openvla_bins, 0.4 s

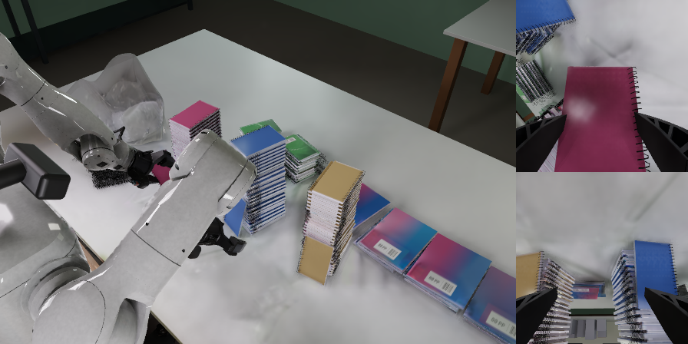R -66 157 1179, 52 21 82, -68 -48 56, 89. L -276 6 1343, 50 27 82, -82 47 34, 80. Camera 1038, -1 -75 -66

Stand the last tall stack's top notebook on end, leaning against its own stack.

128 128 128 128 128 128 255 132 135 138 152 136 167 217
